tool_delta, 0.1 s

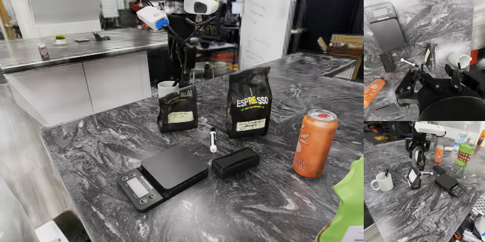R -11 195 667, -6 99 13, -38 -14 91, 71. Camera 388, -2 47 88, 100 3 0

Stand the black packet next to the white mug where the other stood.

R508510504496501496499
